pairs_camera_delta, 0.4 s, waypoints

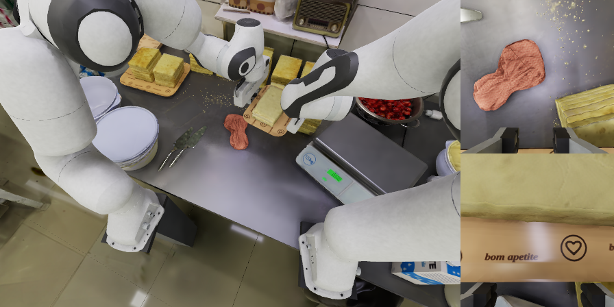R 251 -129 780, -9 42 90, 54 -74 40, 69. L 87 -222 829, 12 53 84, 54 -75 39, 28. Camera 802, -2 -47 -88

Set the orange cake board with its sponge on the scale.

R: position x=+52 y=-21 z=-3 rotation rx=+0.5 ry=-4.6 rz=-7.3 grip=+3 | L: position x=+60 y=+13 z=-17 rotation rx=-0.6 ry=-3.7 rz=-7.8 grip=+2
